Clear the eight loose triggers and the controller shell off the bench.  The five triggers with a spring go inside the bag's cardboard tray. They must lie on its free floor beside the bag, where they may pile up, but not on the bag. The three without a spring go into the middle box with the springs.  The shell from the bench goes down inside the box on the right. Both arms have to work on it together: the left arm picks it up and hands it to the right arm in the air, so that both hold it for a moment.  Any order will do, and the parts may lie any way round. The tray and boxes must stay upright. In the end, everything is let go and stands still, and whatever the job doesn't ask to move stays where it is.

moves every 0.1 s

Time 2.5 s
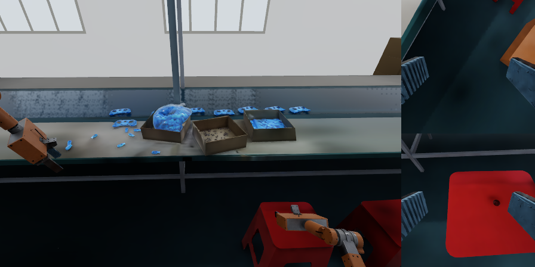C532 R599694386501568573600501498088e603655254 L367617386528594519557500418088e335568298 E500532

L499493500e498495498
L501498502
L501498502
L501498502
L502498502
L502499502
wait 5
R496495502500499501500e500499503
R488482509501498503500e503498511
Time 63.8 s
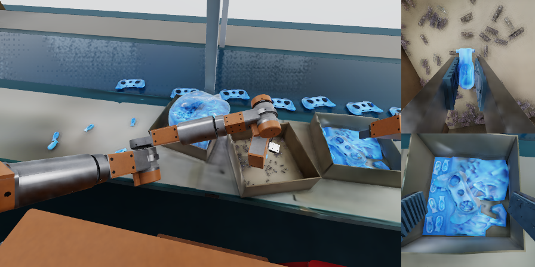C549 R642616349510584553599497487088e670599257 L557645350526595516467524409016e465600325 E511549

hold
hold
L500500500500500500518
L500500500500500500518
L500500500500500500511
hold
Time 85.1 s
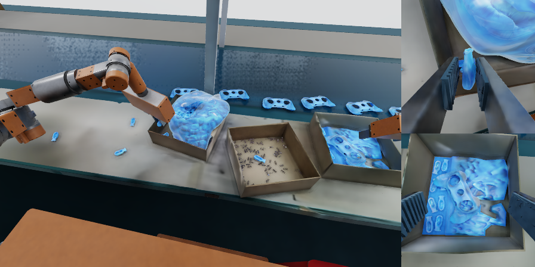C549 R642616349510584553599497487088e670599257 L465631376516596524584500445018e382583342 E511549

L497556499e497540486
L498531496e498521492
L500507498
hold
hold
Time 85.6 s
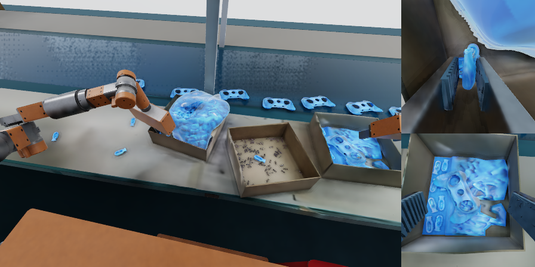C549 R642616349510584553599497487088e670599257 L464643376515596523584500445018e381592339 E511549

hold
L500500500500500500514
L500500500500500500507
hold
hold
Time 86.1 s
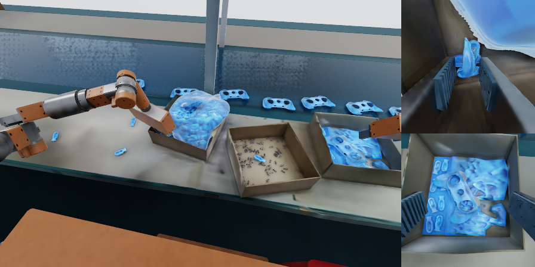C549 R642616349510584553599497487088e670599257 L464643376515596523584500445025e381592339 E511549

hold
hold
hold
hold
hold
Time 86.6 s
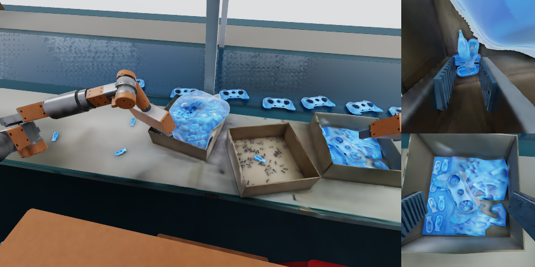C549 R642616349510584553599497487088e670599257 L464643376515596523584500445025e381591339 E511549

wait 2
L497488498498503502500e501491504
L492460491495510506500e505469512
L488437486494516509500e507453517
L489444489496514507500e506459513
L496473496499506502500e502481505
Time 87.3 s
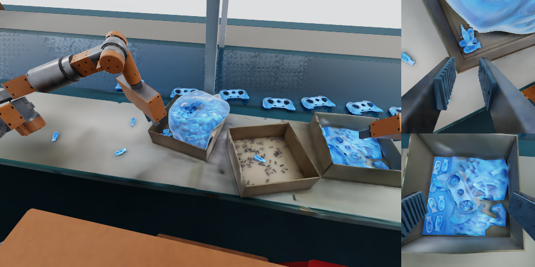C549 R642616349510584553599497487088e670599257 L459622371508599513572503431025e383577344 E511549

L499494500
hold
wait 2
L490508498499502501500e492503496
L465528493497507503500e469511486
L437547484494511505500e446516473
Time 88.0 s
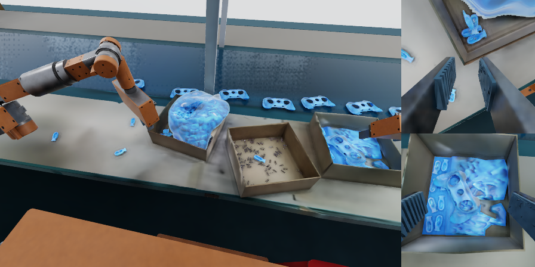C549 R642616349510584553599497487088e670599257 L450629369507599509566503425025e376579340 E511549

L421554474492513507500e436514464
L426546471492512506500e442508463
L449529478494508504500e462503473
L478512490498503502500e484500488
L495503498
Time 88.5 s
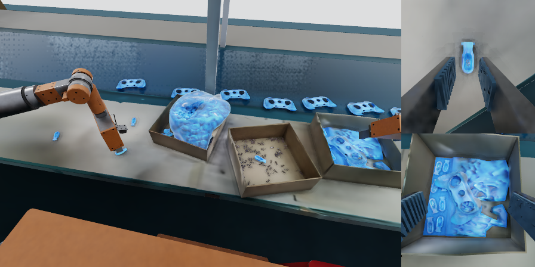C549 R642616349510584553599497487088e670599257 L424645359500600500554500416025e355582327 E511549

hold
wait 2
L500507500e500503499
L501521500e501510497
L501525499e501512497
L500514498e501507498
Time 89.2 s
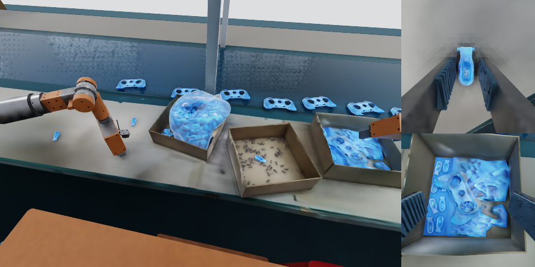C549 R642616349510584553599497487088e670599257 L425652359500600500554500416025e355585327 E511549

L500503499
hold
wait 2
L500500500500501500495
L500500500500501500495
L500500500500500500490
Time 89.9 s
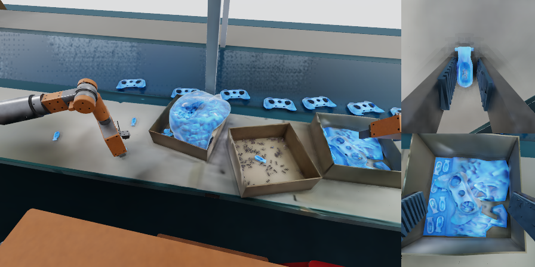C549 R642616349510584553599497487088e670599257 L425652359500600500553500415019e355585327 E511549

L500500500500500500490
L500500500500500500491
L500500500500500500492
L500500500500500500495
L500500500500500500495
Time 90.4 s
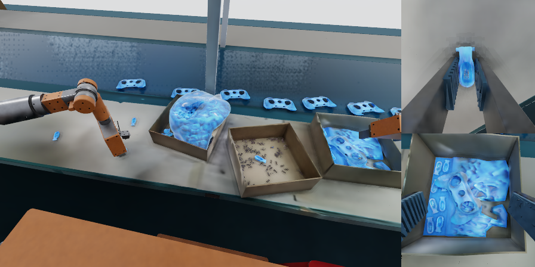C549 R642616349510584553599497487088e670599257 L425652359500600500553500415016e355586327 E511549

L500494501500500500505
L500488501
L500488501e506512500
L500494501e506515498
L503499500
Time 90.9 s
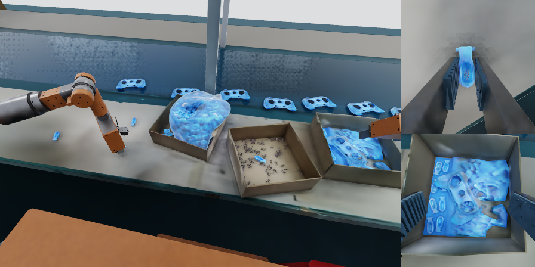C549 R642616349510584553599497487088e670599257 L425648360499600500554500416016e356588327 E511549

hold
hold
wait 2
L506495502499504499500e504498504
L520483507499511497500e513493512
L536467513500518494500e523487521
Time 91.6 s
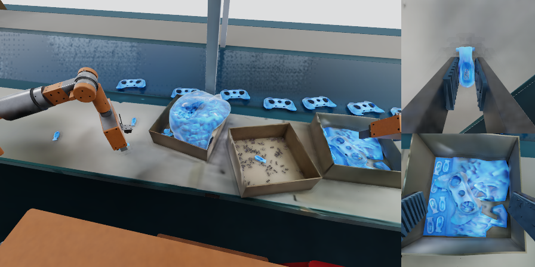C549 R642616349510584553599497487088e670599257 L431643361503600498543497410016e360586330 E511549

L544458514501521493500e528482524
L542458512501520493500e527480522
L529470507501514495500e519485515
L511487503501506498500e508494506
L502498501
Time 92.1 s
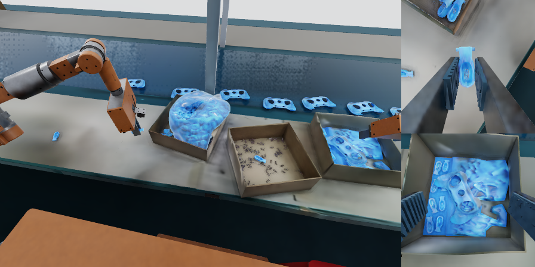C549 R642616349510584553599497487088e670599257 L445629365511599498519496402016e369580338 E511549

hold
hold
hold
L503499501500501500500e502499501
L510497506500506498500e507498504
L518495511500512496500e512496507
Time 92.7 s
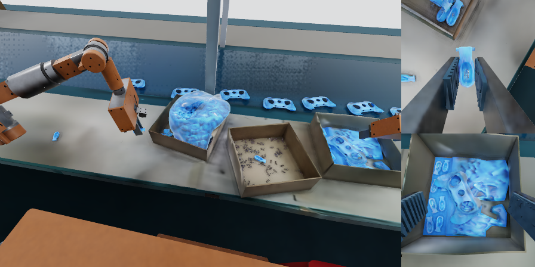C549 R642616349510584553599497487088e670599257 L448629366512599497512495401016e371579339 E511549

L524492515501515495500e517493509
L528490518502517494500e520492511
L529489517502518494500e521491510
L527489515502516495500e520491509
L522491513502512496500e516492507
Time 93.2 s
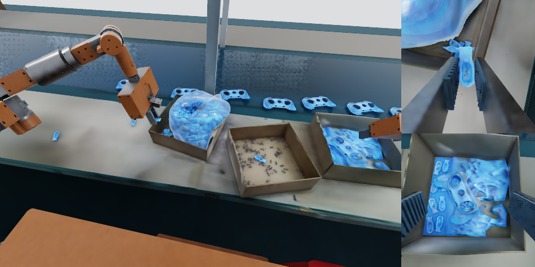C549 R642616349510584553599497487088e670599257 L461624375521598495482498402016e380576343 E511549

L514494508501508497500e510495504
L505497503501503499500e503498501
hold
hold
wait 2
L502520500e500511498
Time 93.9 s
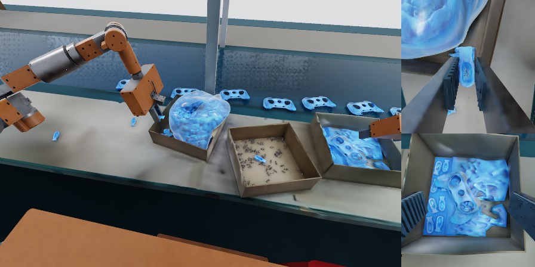C549 R642616349510584553599497487088e670599257 L464624377523597495478500403016e382575344 E511549

L504555498e499532493
L503563494e499536491
L501535494e499519494
L500508498
hold
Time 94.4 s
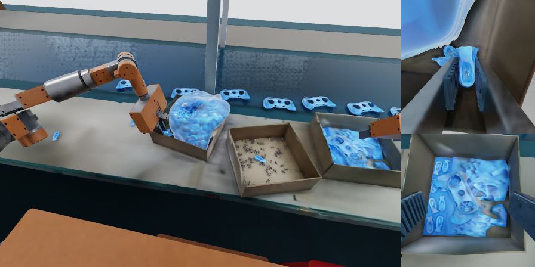C549 R642616349510584553599497487088e670599257 L465642375522597494478499402016e382585342 E511549

hold
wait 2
L500500500500500500514
L500500500500500500509
hold
hold
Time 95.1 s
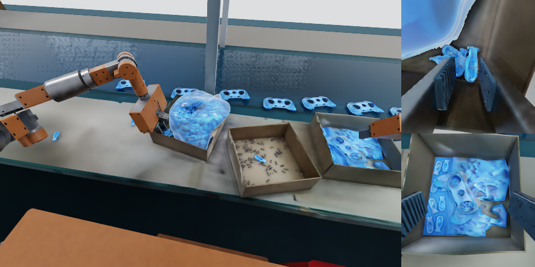C549 R642616349510584553599497487088e670599257 L465642376522597494478499402025e382585342 E511549

hold
hold
hold
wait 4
L498496500499497500500e499497500
L494484500497491501500e496490502
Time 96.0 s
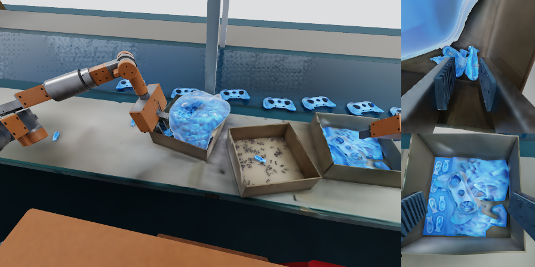C549 R642616349510584553599497487088e670599257 L465640375522597494481498402025e382584342 E511549

L490470500496484502500e495483503
L488463501497481502500e493479503
L489466500497482502500e493480502
L492478500498488501500e495486501
L497491500500496500500e498495500
